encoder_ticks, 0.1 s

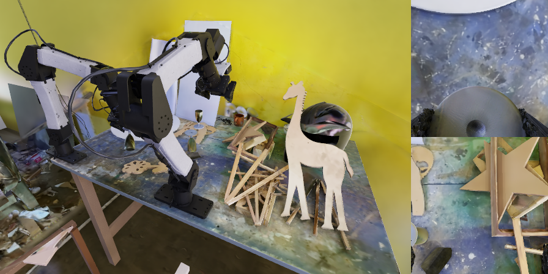R joints -2 62 79 -68 2 -1, 265 -321 289, 62 -5 -78, -4 -100 2, 90. L joints -70 92 74 -68 -18 -95, 152 47 127, 32 5 -95, 41 -91 9, 58. Camera -400 -589 535, 78 38 -50, 44 -90 0
2030,2754,2942,1275,2067,2040,90,1250,3100,2889,1279,1842,966,58

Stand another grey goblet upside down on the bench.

2030,2762,2939,1248,2037,2020,91,1240,3185,2942,1307,1663,1006,46
